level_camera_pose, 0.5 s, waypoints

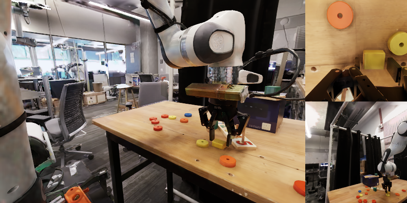R 197 210 421, 0 100 -1, -67 0 74, 44. Camera 231, -1 20 98, 100 3 0
R549553355500600499433500574044

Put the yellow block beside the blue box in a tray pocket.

R549553355499600499433500574000
